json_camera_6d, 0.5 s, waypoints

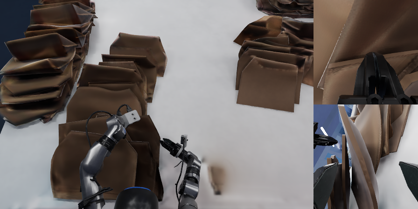R 32 182 980, -81 -54 22, 23 6 97, 82. L -146 100 921, 12 17 98, 46 86 -21, 0. Camera 1028, 2 -49 -87
{"right": {"position": [0.032, 0.182, 0.980], "rotation": [0.536, -0.841, -0.072, 0.225, 0.060, 0.972], "gripper": 0.082}, "left": {"position": [-0.146, 0.100, 0.921], "rotation": [0.878, -0.478, -0.025, 0.463, 0.861, -0.211], "gripper": 0.000}}

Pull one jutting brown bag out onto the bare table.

{"right": {"position": [0.016, 0.181, 0.981], "rotation": [0.507, -0.859, -0.075, 0.231, 0.052, 0.972], "gripper": 0.082}, "left": {"position": [-0.148, 0.101, 0.931], "rotation": [0.879, -0.477, -0.018, 0.463, 0.861, -0.213], "gripper": 0.000}}
